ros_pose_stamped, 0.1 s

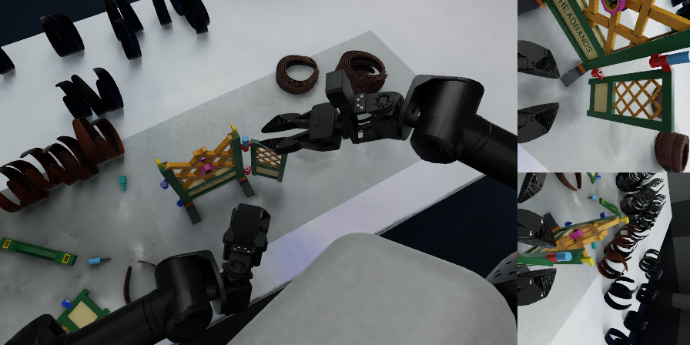R 457 -140 267, 49 72 -49, 82 -57 -1, 26. L 355 -58 125, 62 -44 -65, -60 -80 -4, 32. Camera 165 21 872, 34 -17 -93, -44 -90 0
right_pose: {position: {x: 0.4567, y: -0.1399, z: 0.2673}, orientation: {x: -0.768, y: -0.398, z: -0.442, w: 0.239}}
right_gripper: {position: 0.0263}
left_pose: {position: {x: 0.3554, y: -0.0577, z: 0.1253}, orientation: {x: 0.859, y: -0.297, z: 0.400, w: 0.117}}
left_gripper: {position: 0.0324}

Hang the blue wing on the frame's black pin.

right_pose: {position: {x: 0.4568, y: -0.1401, z: 0.2672}, orientation: {x: -0.767, y: -0.398, z: -0.443, w: 0.239}}
right_gripper: {position: 0.0266}
left_pose: {position: {x: 0.3544, y: -0.0227, z: 0.1300}, orientation: {x: 0.863, y: -0.314, z: 0.380, w: 0.110}}
left_gripper: {position: 0.0321}
